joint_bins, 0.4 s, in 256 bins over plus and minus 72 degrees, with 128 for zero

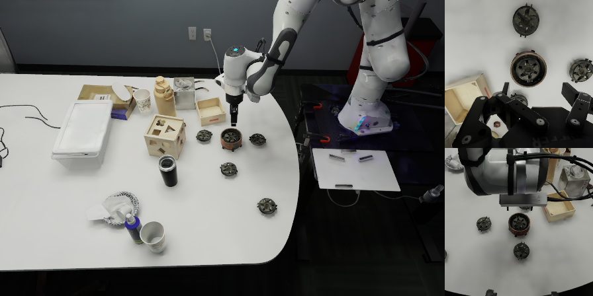R joints -1 26 1 -131 -4 157 0, 525 6 172, 0 0 -100, -3 100 0, 88. Camera 533 977 1140, 3 -64 -77, -100 -4 0

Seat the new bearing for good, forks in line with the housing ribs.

done
